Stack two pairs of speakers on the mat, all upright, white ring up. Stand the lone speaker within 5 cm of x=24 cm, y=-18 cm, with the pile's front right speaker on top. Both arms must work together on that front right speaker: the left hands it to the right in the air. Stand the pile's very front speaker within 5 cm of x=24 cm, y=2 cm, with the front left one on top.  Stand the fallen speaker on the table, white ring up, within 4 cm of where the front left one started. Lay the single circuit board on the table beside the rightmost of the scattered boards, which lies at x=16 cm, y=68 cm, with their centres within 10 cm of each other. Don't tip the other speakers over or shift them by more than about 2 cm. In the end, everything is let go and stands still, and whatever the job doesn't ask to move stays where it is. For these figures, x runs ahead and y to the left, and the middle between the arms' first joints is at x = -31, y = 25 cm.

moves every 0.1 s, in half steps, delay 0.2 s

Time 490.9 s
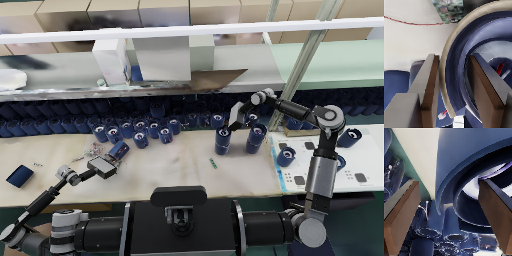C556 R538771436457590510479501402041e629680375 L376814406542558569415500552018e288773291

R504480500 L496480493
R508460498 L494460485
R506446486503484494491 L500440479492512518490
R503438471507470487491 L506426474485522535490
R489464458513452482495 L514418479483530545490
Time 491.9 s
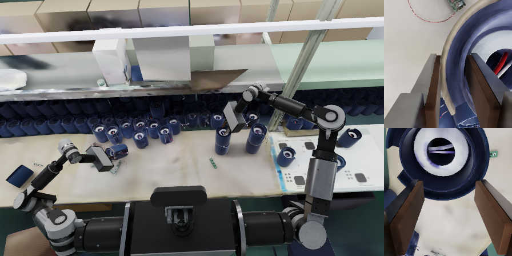C556 R535760420476597503541513410036e619670372 L379792395517591537445478581016e300760334

R475512445516434475500 L562480510476536556490
R476518447517434477500 L570494517476538556490
R478528451520434478500 L582508522476538556490
R480536454521434480500 L588516525474536557490
R483554459523434483500 L581518524477532551490
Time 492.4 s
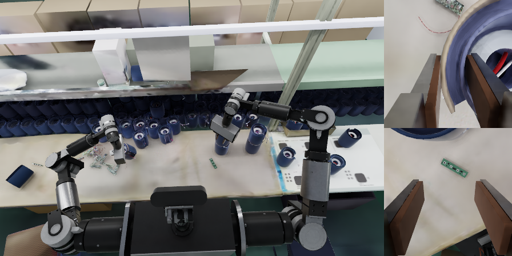C556 R528765406495599511589510455036e607665371 L394788398474595515489481598016e335742370

R485568467524434485500 L570516521481528544490
R492592477524434489500 L551512516486520533490
R495612487523436497500 L538508511489514522490
R500608491520446499500 L519504506494506510490
R502600495518456499500 L505500502
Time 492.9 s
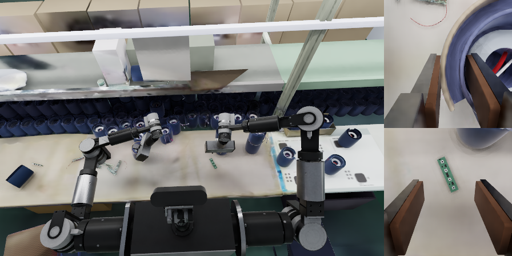C556 R524786400491595531598503517036e599666372 L411792403443582509515500599016e369735382

R501576497512468501500
R503554496506478499500
R502526499504490500500
R501508497
hold
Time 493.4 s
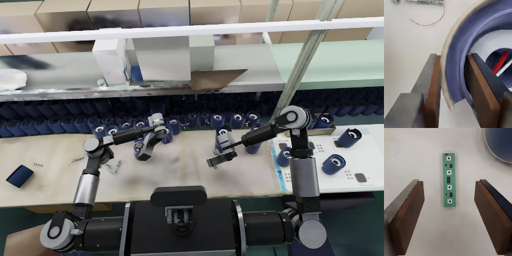C556 R524803399482591538590500543036e595672377 L411792404443581509516500599016e373734382

hold
hold
R501520502 L500506500494500494490
R499540503 L502512499492500489490
R501558502497498499500 L502518499489500483490
R501570502 L502520499485500481490
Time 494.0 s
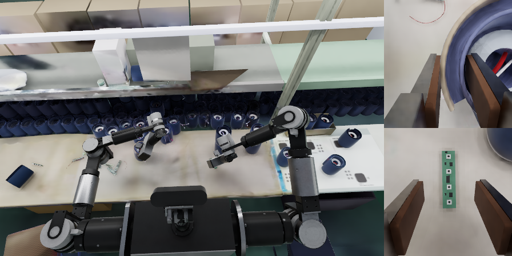C556 R524807400482591538590500543036e593676379 L411793404446584507516502599016e371735382

R500558500 L500520500492500489490
R499542498 L500520500
R499530498 L500510500499500498528
R501524497 L500502500499500498528
R502512499500498500465 L500500500500500500517
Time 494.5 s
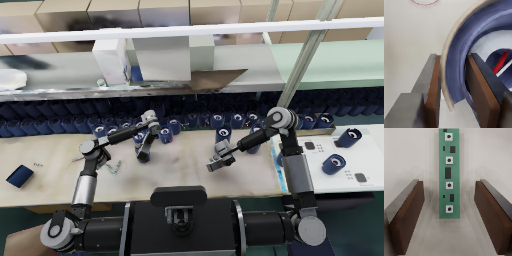C556 R524820400482591537590500544036e590685384 L412797404454589501516507598026e366738381

R500502500500498500465
R500498500500500500485
R500500500500500500485
R500500500500500500485
hold
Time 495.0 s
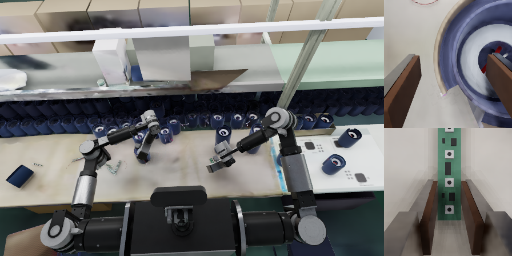C556 R524821400482591537590500545016e590685384 L412797404454589501516507598043e367737382

R500478500 L502486499
R497458499 L506470499
R478434501500488500490 L513448500499500498500
R457416500500476500490 L521434500500500496500
R425422504502460499490 L547434495500496475490
R399434502503444501490 L571440489498492454490
R388438499501440502490e516526517 L579448487499492444495
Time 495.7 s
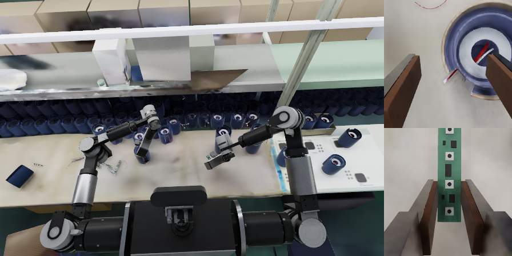C556 R515805399476591532579499561016e592678380 L418784403462593500516506599038e367734382

R388440499498442501490e512550527 L583456485500490441500
R387442497498442501490 L583458485497490440500
R387444497498440501490 L581458486498492442500
R397450494498446501490 L566466487499492451500
R409456495499454503490 L555472489498494458500
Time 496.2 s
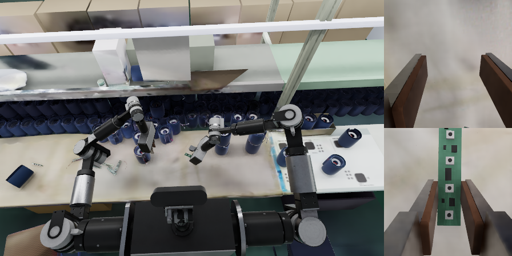C556 R485788399462592514532499595016e591686384 L441772399517599498509500600035e359738380

R433468497499466503490 L541478492497496470500
R452478496498476501490 L528486494498496479500
R476488497500488500490 L514494497499498489500
R493498499
hold
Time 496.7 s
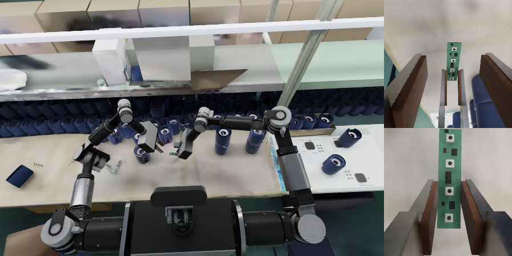C556 R469781398459591502504499600016e583695387 L451767397541591498505500600035e355747379

hold
L512510501
L523522501
L536536499502502499500
L543544500
L534544500
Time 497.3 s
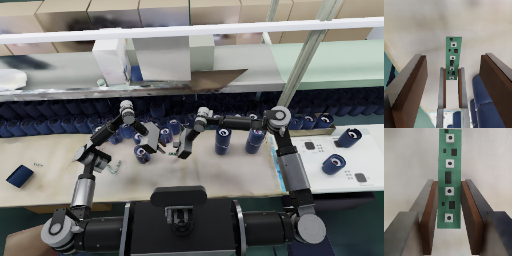C556 R469781398459591502504499600016e583695387 L455771398542591498505500600035e357749378

L525540500500502500500
L515534499
L511528499
L504516500500500500466
L500504500500500500466
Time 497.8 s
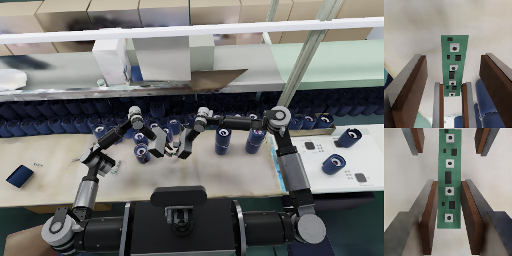C556 R469781398459591502504499600016e583695387 L462781398542591498506499600035e361754378

L500500500500500500485
L500500500500500500486
L499500498500500500486
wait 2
R500500500500500500518
R500498500500500500518
R500498500500500500510
hold
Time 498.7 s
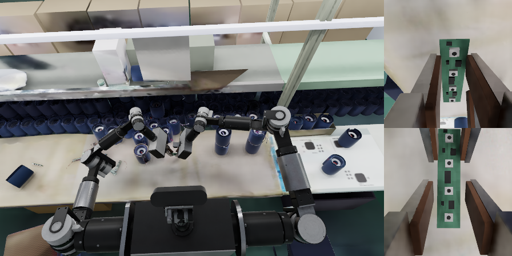C556 R469781398459591502504499600031e583695387 L462782398542591498506499600016e361756377

R511484499 L483500498500492500490
R520470499 L467502493500484500490
R535454493500500500540 L438502486500470500490
R549442485500500500540 L417504481500460500490
R565434474500502500522 L397506478500450500490
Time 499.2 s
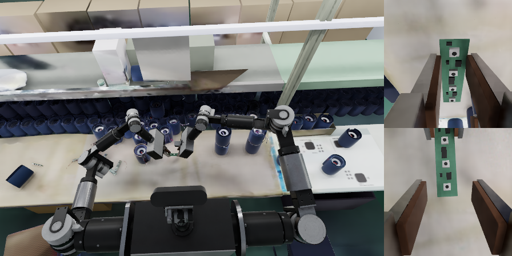C556 R473775397459591502503500600052e588691385 L454782396542591504493499600016e353757375

R576432464 L383506477500444500490
R568440466 L379504474501444502490
R559448471 L379504474500442500490
R543462479 L380512476500442500490
R531472486 L380518476500442500490
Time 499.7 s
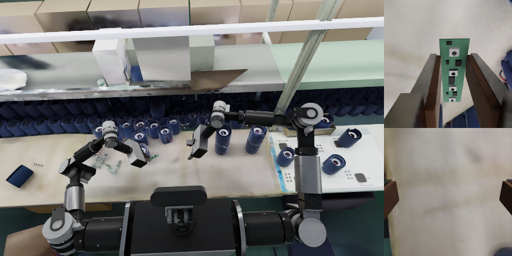C556 R491759388459591502504500600072e604680381 L424783389534591524444500583016e330762363

R514486492 L389540483500444500490
R504496498 L395560491500448500490e442552422
L416586500500458500490e455566415
L438604506500466500490
L449604507498472501490
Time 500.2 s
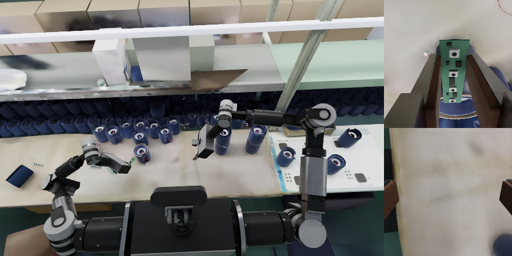C556 R495756386459591502504500600072e609677378 L397796386519591538411500546016e313770346

L459596508498478501490
L475574504498486501490
L488554499498494501490e501534463
L496538500e505530472
L501530497
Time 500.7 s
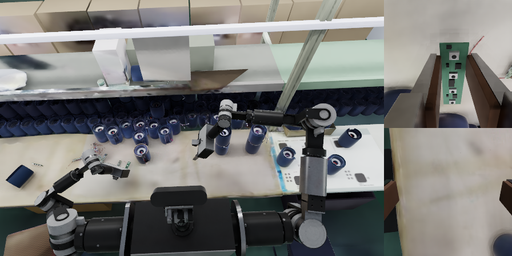C556 R495756386459591502504500600072e609677378 L388818388512591540405499530016e307781330

L499516498500500500518
L499504498500500500518
L500500500500500500509
hold
L500484500
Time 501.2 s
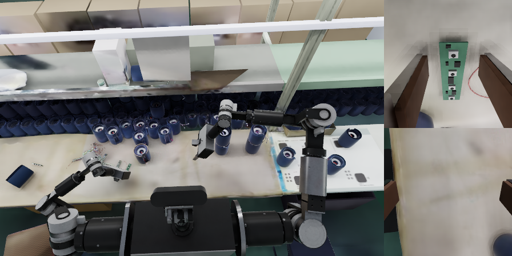C556 R495756386459591502504500600072e609677378 L388822388512591540405499530033e308784328

L499466498e511504512
L498444496496498500540e517496532
L499428494492500502540
L495410491476500506520
L490400485462498509500
